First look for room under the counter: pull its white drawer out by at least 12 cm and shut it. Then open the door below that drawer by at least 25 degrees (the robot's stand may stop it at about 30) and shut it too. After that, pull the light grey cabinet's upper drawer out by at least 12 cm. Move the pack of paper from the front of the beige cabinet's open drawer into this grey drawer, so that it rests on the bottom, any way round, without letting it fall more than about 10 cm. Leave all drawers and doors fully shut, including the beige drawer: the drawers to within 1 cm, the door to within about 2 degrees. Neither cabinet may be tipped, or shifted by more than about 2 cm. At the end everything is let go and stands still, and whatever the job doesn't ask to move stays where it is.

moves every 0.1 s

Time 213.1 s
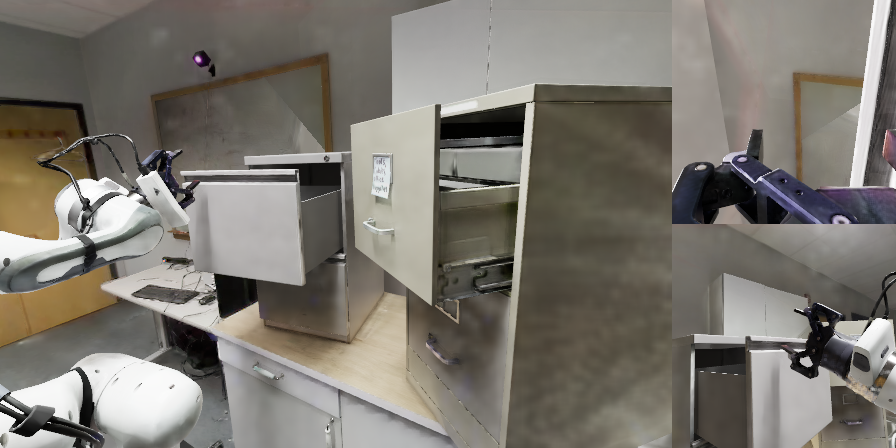C513 R406506465538454580520589542087e378553303

R487511465497502502494
R494511462499504502494
R513508465500510504491
R529505469501515506500
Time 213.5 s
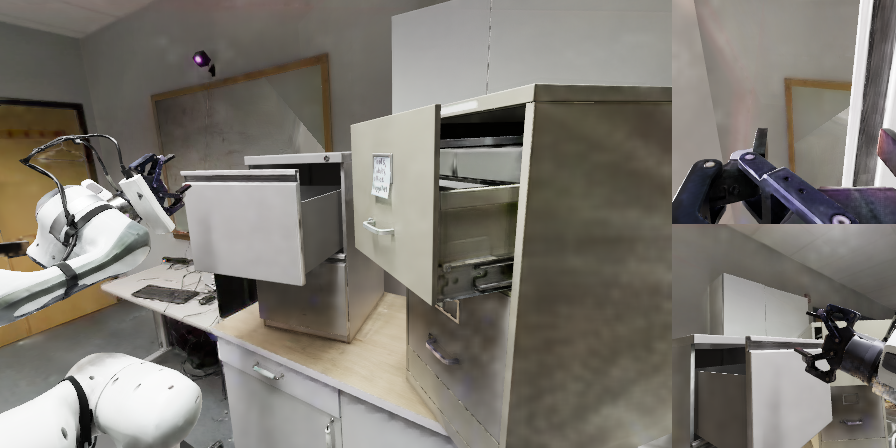C513 R406509457543457580518590539079e374564299

R548500472500520507490e466535507
R559497474500524507494e474520509
R567497473497526508490
R572497472495528509495
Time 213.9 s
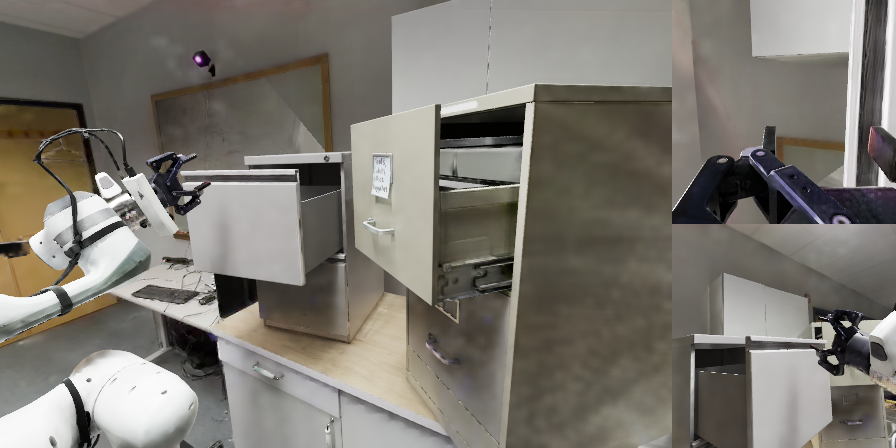C513 R423508449564462567519592534068e367570301

R576500470491529511490
R577503469489529513494e503478508
R577508470486528516490e507470510
R576511473484527518495
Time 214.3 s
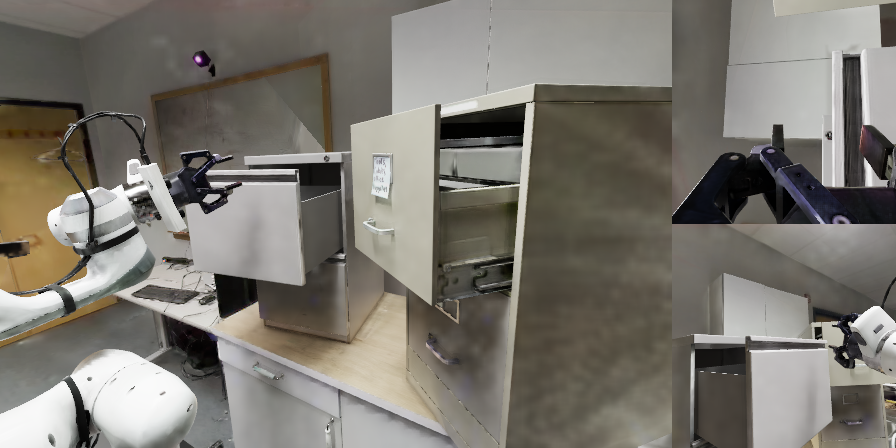C513 R448511437586478546514597519058e367566302

R572512474483525520490
R569512474483524521494
R567513472483523523490
R566515470483522524495
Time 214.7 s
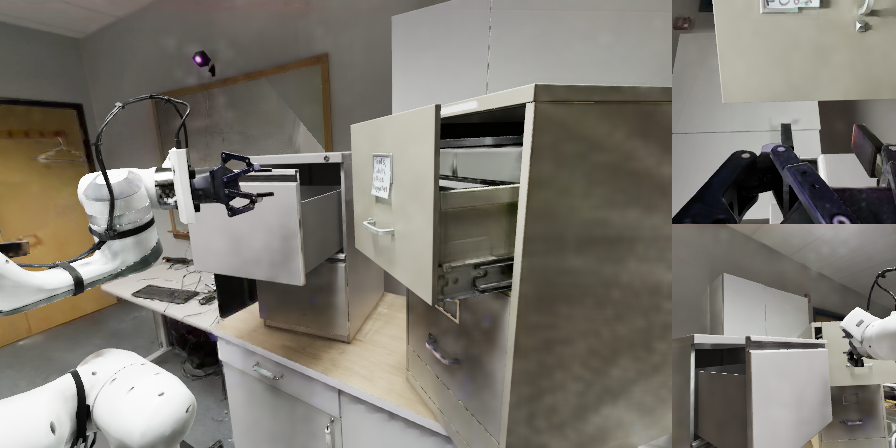C513 R469518426597504524496600500047e370557306

R565518467483521526495
R564520465484520527500
R564523465486518527500
R565525465488516526500
